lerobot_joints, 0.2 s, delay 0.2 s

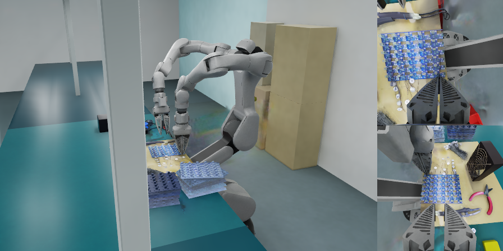R joints 23 -61 -128 -114 52 -31 37, 461 -123 82, 4 42 -91, 100 -9 0, 29. L joints -19 23 123 -111 -62 56 -25, 407 58 21, 0 0 -100, -99 16 0, 1. Camera 961 1687 809, -32 -88 -34, -94 34 0
{"right_j1.pos": 23.4, "right_j2.pos": -60.5, "right_j3.pos": -127.8, "right_j4.pos": -113.5, "right_j5.pos": 52.1, "right_j6.pos": -30.7, "right_j7.pos": 37.2, "right_grip.pos": 24, "left_j1.pos": -18.5, "left_j2.pos": 23.4, "left_j3.pos": 122.8, "left_j4.pos": -111.1, "left_j5.pos": -62.3, "left_j6.pos": 56.5, "left_j7.pos": -25.2, "left_grip.pos": 1}

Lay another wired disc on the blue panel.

{"right_j1.pos": 23.4, "right_j2.pos": -60.5, "right_j3.pos": -127.8, "right_j4.pos": -113.5, "right_j5.pos": 52.1, "right_j6.pos": -30.7, "right_j7.pos": 37.2, "right_grip.pos": 25, "left_j1.pos": -18.2, "left_j2.pos": 23.3, "left_j3.pos": 123.1, "left_j4.pos": -110.8, "left_j5.pos": -61.9, "left_j6.pos": 56.2, "left_j7.pos": -25.3, "left_grip.pos": 13}
